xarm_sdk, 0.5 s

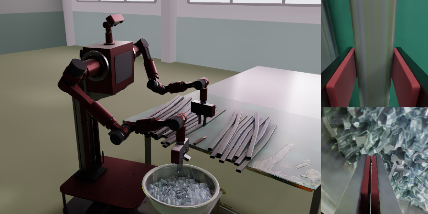R 559 -320 9, -1 1 -100, -5 -100 -1, 1. L 563 182 64, 0 0 -100, 94 -35 0, 28. Camera 944 -1676 868, -32 88 -34, 94 34 0
right.set_servo_cartesian([558.7, -319.6, 9.4, -179.3, 0.5, -2.8])
right.set_gripper_position(8)
left.set_servo_cartesian([562.8, 182.0, 64.3, 179.8, 0.1, 69.7])
left.set_gripper_position(261)

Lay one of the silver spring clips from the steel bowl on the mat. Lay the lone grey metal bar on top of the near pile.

right.set_servo_cartesian([546.2, -202.0, 54.4, -179.0, -0.5, 2.4])
right.set_gripper_position(0)
left.set_servo_cartesian([525.3, 234.1, 67.8, 180.2, 0.3, 71.7])
left.set_gripper_position(0)
